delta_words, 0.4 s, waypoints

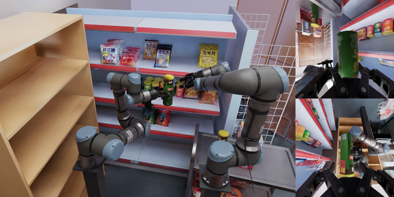R 211 709 1280, -89 44 11, -12 -1 -99, 87. L 139 765 1289, 84 11 54, -54 0 84, 68. Camera 1272, 0 54 84, 100 0 0

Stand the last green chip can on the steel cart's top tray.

R left 70 up 2 away 9 tipaway 0 open 1 L right 0 tipaway 0 close 41
